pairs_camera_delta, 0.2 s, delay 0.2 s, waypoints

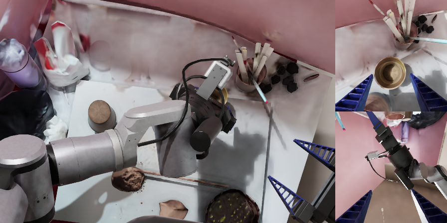R 206 87 974, -80 -58 14, -60 78 -19, 79. L 94 -27 1191, 32 -29 90, 83 54 -13, 76. Camera 1230, 0 -24 -97

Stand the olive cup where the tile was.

R: position x=-1 y=+0 z=+0 rotation rx=+0.2 ry=+0.2 rz=+0.4 grip=+1 | L: position x=-17 y=+8 z=-72 rotation rx=+0.0 ry=+0.0 rz=+0.0 grip=+1
